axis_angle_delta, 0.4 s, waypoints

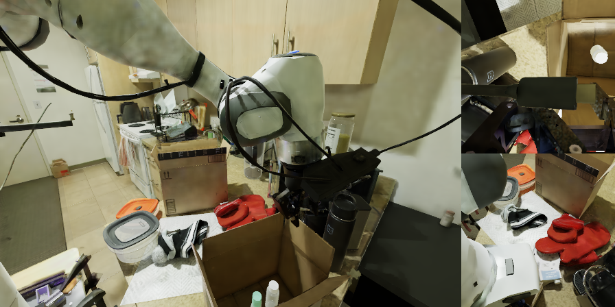R 559 -324 315, 23 -9 -97, -91 34 -25, 52. Camera 187 -458 611, 65 67 -36, 72 -70 0

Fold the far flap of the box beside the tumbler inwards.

position: 6.5 -2.7 -2.0; rotation: -0.34 -0.94 0.07 3.1; gripper: 5.2
